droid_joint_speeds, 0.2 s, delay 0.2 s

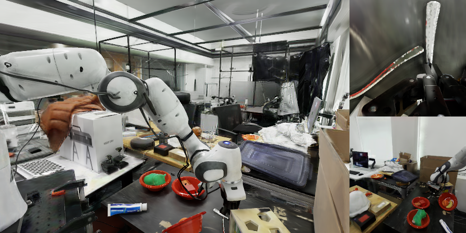R joints -11 79 -7 -66 21 154 52, 711 -202 24, 17 2 -99, 98 12 17, 7. Camera 168 -564 577, 56 80 -20, 82 -57 0

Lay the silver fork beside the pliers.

[0.00, -0.01, 0.01, -0.01, -0.02, 0.01, 0.02, 0.71]
